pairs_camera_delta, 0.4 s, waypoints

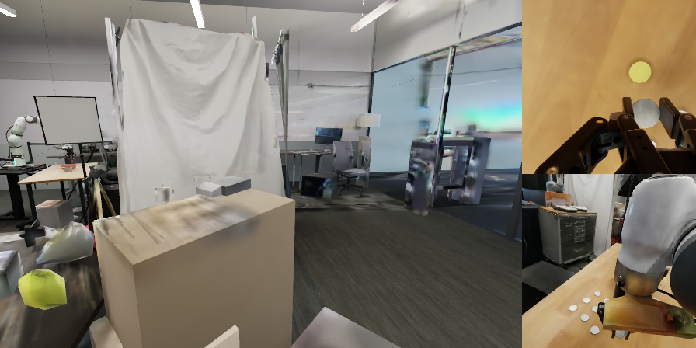R -2654 -191 3536, 1 98 20, 71 -15 69, 27. Camera 615, 0 -98 -20

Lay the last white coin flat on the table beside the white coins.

position x=+74 y=+37 z=-83 rotation rx=+0.1 ry=-0.1 rz=+0.0 grip=-27
